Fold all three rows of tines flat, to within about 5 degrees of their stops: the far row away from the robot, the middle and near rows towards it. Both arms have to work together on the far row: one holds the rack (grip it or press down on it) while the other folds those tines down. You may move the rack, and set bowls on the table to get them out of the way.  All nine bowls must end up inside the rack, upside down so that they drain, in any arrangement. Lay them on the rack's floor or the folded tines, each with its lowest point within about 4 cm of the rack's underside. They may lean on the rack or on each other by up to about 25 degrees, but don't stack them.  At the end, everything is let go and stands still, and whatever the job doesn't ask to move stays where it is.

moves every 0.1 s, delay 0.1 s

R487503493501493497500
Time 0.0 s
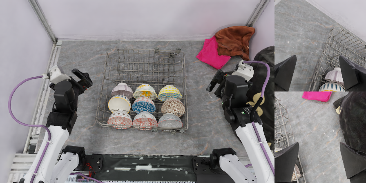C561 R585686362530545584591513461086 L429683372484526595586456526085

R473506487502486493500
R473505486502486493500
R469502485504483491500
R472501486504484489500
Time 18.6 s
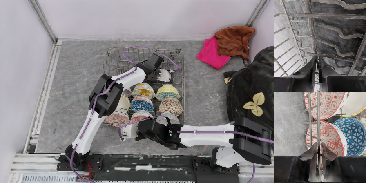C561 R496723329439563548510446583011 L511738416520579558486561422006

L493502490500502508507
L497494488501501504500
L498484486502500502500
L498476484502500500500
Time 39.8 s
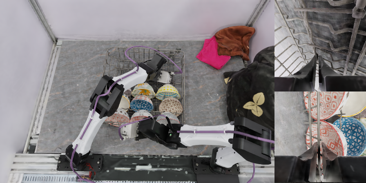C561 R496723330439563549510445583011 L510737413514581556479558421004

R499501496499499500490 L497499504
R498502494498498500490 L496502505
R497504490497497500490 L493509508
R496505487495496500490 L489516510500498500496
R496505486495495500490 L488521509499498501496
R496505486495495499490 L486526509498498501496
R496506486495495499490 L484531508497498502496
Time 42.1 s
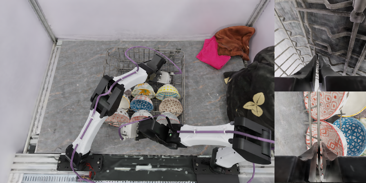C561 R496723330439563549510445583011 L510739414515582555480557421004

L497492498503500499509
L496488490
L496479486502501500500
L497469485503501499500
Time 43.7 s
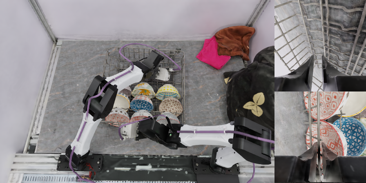C561 R496723330439563549510445583011 L508727412518578560482563424014

L502489490
L502489489
L502489489
L502490490
L503493493
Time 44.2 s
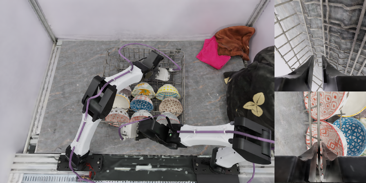C561 R496723330439563549510445583011 L508725411518577561482563425014

L502499495
L500505498
L498507499
L499505500
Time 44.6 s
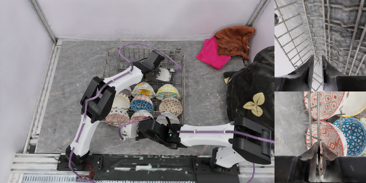C561 R496723330439563549510445583011 L509723410519577561482564426014

L499504500
L499504500
L499504500
L499504500
L499504500
L499504500
L499504500
L499504500
L500504500
L500504500
L500503500
L500504500
R500500500500500500523 L491492495499496494500
R500500500500500500523 L483481490497492488500
R500500500500500500521 L482478489498492487500
R502495509502504501500 L480455492500489481500
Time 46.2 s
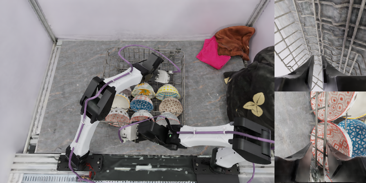C561 R495724327438565545507447585032 L506727407517579558485561422014

R502494509502504501500 L480441494502487477500
R502494509502504501500 L485448494502489479500
R507483503503504501500 L482450490500488477540
R511472498503504501500 L479454486498487476540
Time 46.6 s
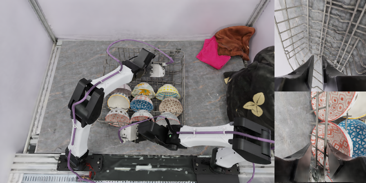C561 R495724327438565545507447585033 L499715405522576561504562421019

R507454505506506497500 L473454482496486474540
R500438514508508494500 L470447482497484472522
R488429531512510491500 L471443482497484471517
R487430545515514488500 L473445480497484471508
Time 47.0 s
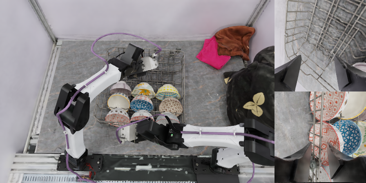C561 R493712325439565545506447584033 L490704401528573562528556422069

R491454552515514483500 L477453480496486473500
R496473554515514481500 L480462481495488476500
R500482555514513481500 L483467482495490479500
R499486557515512483495 L484470483496491480500
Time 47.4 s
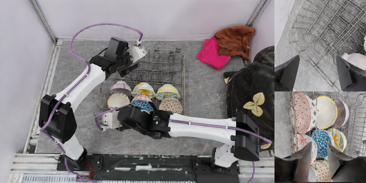C561 R483699335448566554506440580033 L481690398534567566552545427073

R495485558515511486495 L484470483496491481500
R492485558515510488500 L484468483497491481500
R497486550514509490500 L488471486498494484500
R496489550514509490500 L488470486499493484500
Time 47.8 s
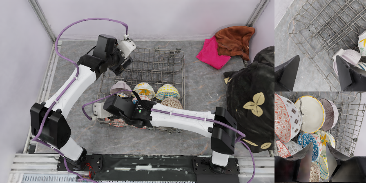C561 R477699347459568561503435576029 L475683395536565567566533432073

R496491549514509490500 L487469486499493483500
R493491552514509491500 L486468486499492483500
R499492545513509492500 L488471488499494485500
R507497537512508493500 L493475490500495486500
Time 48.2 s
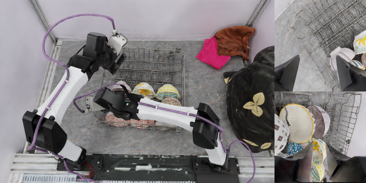C561 R471701357466567565501431572029 L469677392538562569575522438073

R511497530511508494500 L497479492500497487500
R510497528511507496500 L498480494501497488500
R508498528510507497500 L498480494501497489500
R507497528510507498500 L498480495502498490500
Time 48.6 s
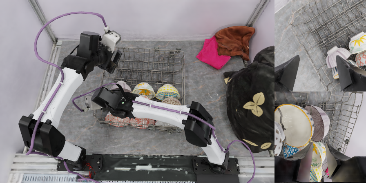C561 R471705360470568567498429570029 L467675391539561569581513442073

R508496527510507498500 L499482495502498491500
R508494526510507499500 L499483496502498492500
R508493525510507499500 L499483496503499493500
R508491524510507499500 L500484496503500494500
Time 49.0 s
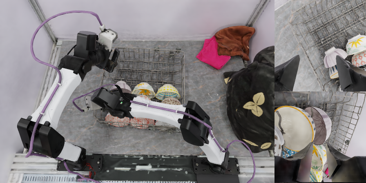C561 R471708362472568568497429570029 L466673390540559570583508445073

R509492524510507499500 L499483496503498491500
R509493523510506499500 L498483497502496489500
R510491523510506499500 L499484497502497490500
R511490522509506499500 L500484499503498492500
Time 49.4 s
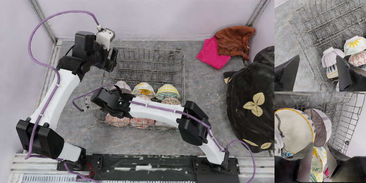C561 R470709363471567569497428569029 L465673390540559570586503448073

R513492521508507498500 L502485499504500494500
R514493520508507497500 L502485499505501496500
R514493520508507497500 L502486499505501496500
R513493519508506497500 L502485499505502497500
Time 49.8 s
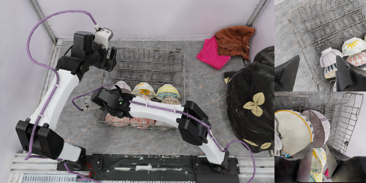C561 R469709363471566570498427568029 L465672390540558570587500450073

R512493518507506498500 L501486500505501497500
R509494513506505498500 L501489502504501498500
R506496506504503499500 L501494502503501499500
R502499501 L501498502
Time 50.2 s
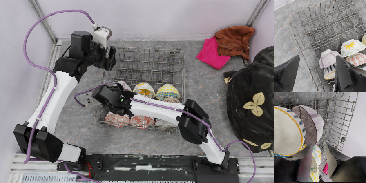C561 R472707368476562574500423564029 L465669389543554572586499450073

hold
R500501498
R499500498 L499502501
R500501498
